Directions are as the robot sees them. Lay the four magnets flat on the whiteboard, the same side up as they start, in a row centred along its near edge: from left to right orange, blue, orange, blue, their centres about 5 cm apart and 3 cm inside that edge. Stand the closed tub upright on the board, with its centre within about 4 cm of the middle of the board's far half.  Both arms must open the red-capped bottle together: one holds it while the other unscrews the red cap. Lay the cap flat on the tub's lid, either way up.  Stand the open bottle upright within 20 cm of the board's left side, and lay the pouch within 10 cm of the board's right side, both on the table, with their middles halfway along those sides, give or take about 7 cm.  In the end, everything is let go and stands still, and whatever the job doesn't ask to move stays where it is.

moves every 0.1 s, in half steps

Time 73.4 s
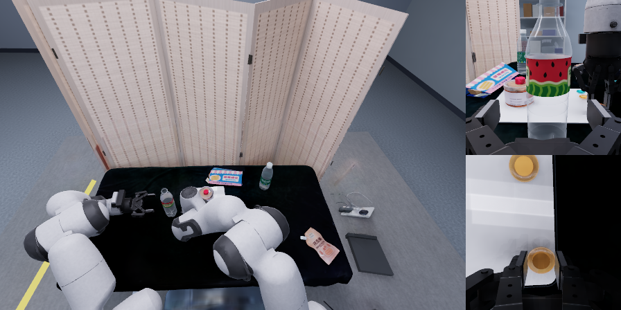C547 R461785380500600497508497400026e519647311 L409761404599503516516500401085e382669325

R488526519
R488522519
R488520519
R489518517
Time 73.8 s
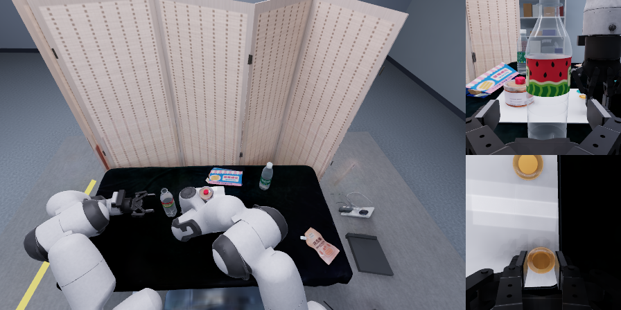C547 R461786381501600498509498400026e518648311 L409761404599503516516500401085e382669325

R491516511
R495510506
R496502502
R500496500
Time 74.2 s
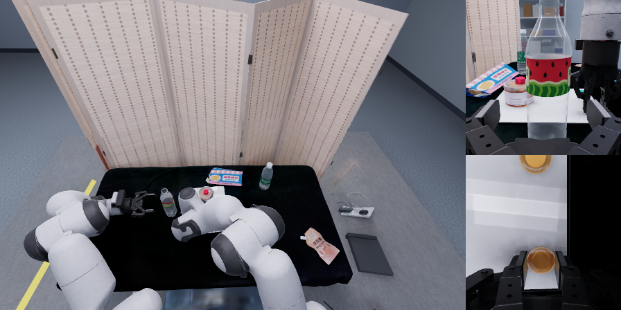C547 R460788383501600499509499400026e517650313 L409761404599503516516500401085e382669325

R501494498
R502496497
R502496497
R502496497
R502496497
R502496497
R502496497
R502496497
R504496498500500500523
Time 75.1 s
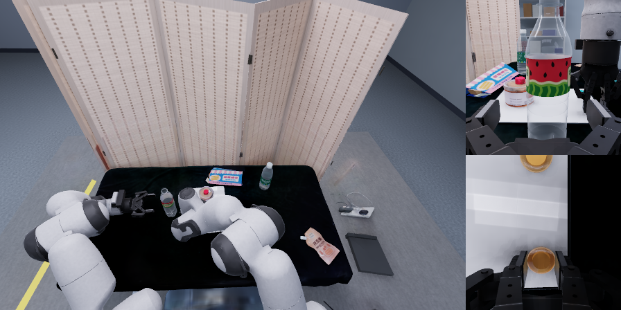C547 R459788383501600499509499400026e517650313 L409761404599503516516500401085e382669325

R504496498500500500523
R504496498500500500523
R504496498500500500515
R504498498
